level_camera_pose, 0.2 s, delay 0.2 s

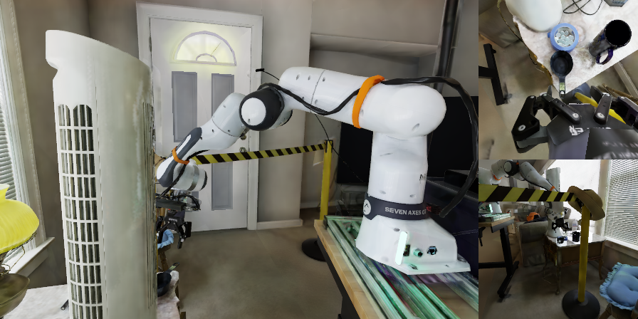R -274 475 833, -16 93 -34, -94 -4 33, 88. Camera 599, 0 16 99, 100 1 0
R432619458484593466406496533088

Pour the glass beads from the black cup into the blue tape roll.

R434621457485593465406497534088
